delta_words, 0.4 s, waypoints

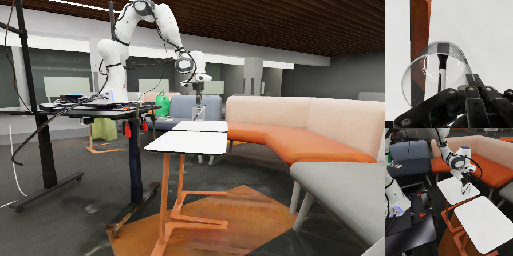R 41 125 1331, 1 100 0, 9 0 100, 4. Camera 256, 0 19 98, 100 0 0

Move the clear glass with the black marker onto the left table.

R right 14 down 8 away 107 ccw 2 tipleft 1 close 4
